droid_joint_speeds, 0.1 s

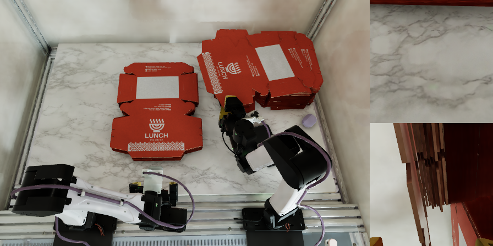R joints 28 100 21 72 17 101, 381 -162 127, 98 18 -12, -15 11 -98, 53. L joints -93 87 45 -52 -45 -96, 99 83 73, 69 0 -72, 0 -100 -1, 93. Camera -136 0 967, 46 -1 -89, 0 -100 2

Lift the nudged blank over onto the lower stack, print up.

[0.02, 0.00, 0.00, 0.03, -0.03, -0.03, 0.48, 0.00, 0.00, 0.00, 0.01, 0.00, 0.00, 0.00]
